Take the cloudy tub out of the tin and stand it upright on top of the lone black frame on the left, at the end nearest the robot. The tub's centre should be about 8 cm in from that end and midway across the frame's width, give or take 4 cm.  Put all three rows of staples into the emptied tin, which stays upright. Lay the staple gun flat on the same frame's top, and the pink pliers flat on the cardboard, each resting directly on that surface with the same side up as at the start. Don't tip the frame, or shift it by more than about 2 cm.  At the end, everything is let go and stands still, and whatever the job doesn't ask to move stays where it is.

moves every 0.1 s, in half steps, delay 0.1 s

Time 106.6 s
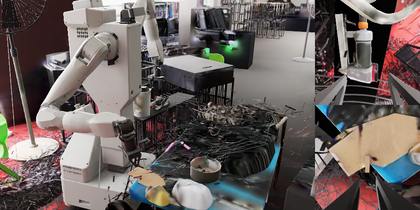C520 R476700587520598507538499408026e366655626 L499679841491599486414499551065e477520854

R508544507
R506550506501506502500
R507548505e526532547
R509546504e529536552
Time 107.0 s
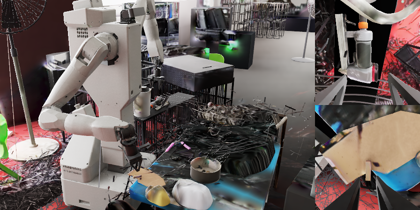C520 R477709587519598506537499407026e368658630 L499679841491599486414499551065e477520854

R511544512503504498500
R508540510502506499500
R504526500
R504514500e518518529
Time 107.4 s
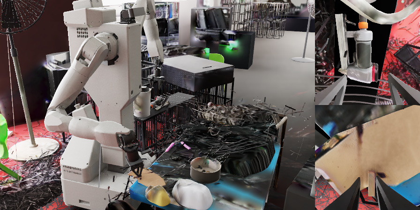C520 R478716589519598507535500406026e372663637 L499679841491599486414499551065e477520854

R503506498500500500483e516514525
R505504504502502499483
R500502504502500499493
hold
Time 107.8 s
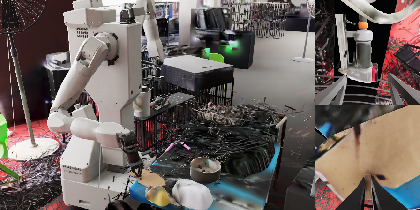C520 R478716589520598507535500406010e374664639 L499679841491599486414499551065e477520854

hold
hold
R500480500
R499458498
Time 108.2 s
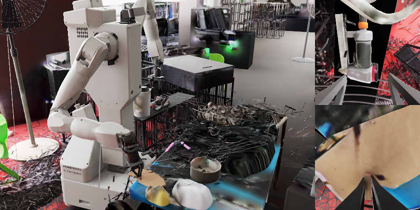C520 R478715590519598508535501406010e373663638 L499679841491599486414499551065e477520854

R500448500
R502448495
R498472497e500498496
R497490499e503502505
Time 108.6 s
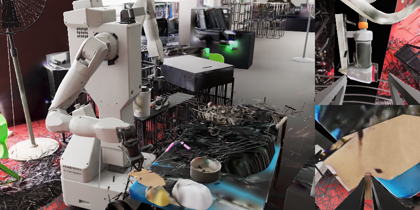C520 R479707589520598507535500406010e373663636 L499679841491599486414499551065e477520854

hold
hold
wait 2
R503476501
R507452501
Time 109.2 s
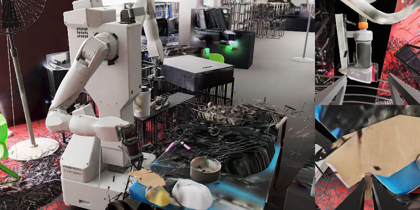C520 R478706590519598508535501406011e373662634 L499679841491599486414499551065e477520854

R533430498497496499500
R557418491496490500500
R576438488496488497500
R582464491496488497500
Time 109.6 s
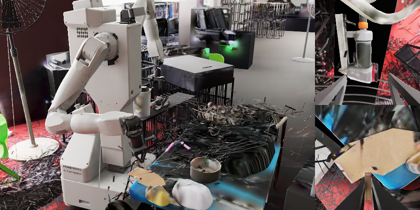C520 R489692589519598508540500408011e380661624 L499679841491599486414499551065e477520854

R579482495499490498500
R578490496500490500500e561494441
R579488490497490499500e563490440
R579486486496490497500
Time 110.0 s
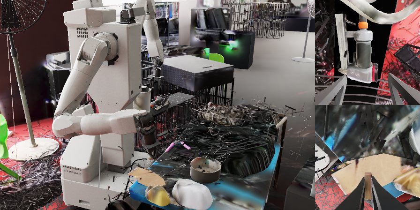C520 R502692591518598511547501412011e390661615 L499679841491599486414499551065e477520854

R551488488498494497500
R552490494499494498500
R558500502500490500500e553490464
R580494499500488500500e571488458
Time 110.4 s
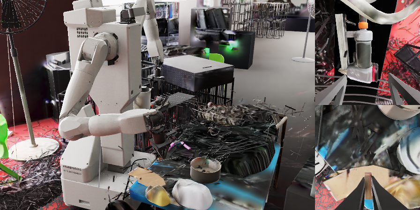C520 R515692593517598513553502415011e401660608 L499679841491599486414499551065e477520854

R550486486
R553482480496496497500
R560494492497492499500
R578496500500490500500
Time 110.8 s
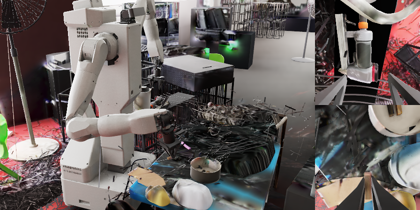C520 R526691590516598512557500418011e412659603 L499679841491599486414499551065e477520854

R554490498501494497500e545486475
R554488495501494497500e544482473
R557494491498492501500
R578490489497490499500
